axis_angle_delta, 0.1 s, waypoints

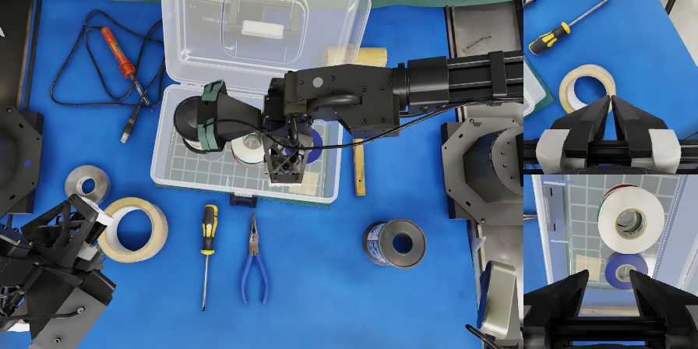R 16 -53 108, 0 1 -100, 100 -1 0, 44. L -171 199 175, -16 -25 -95, -82 57 -1, 0. Camera -136 3 669, 19 -5 -98, 1 -100 5

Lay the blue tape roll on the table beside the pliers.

right position: 0.2 -4.4 -2.6; rotation: -0.25 -0.01 -0.97 2.6; gripper: 4.5
left position: 0.0 0.0 0.0; rotation: 0.98 0.18 -0.06 0.4
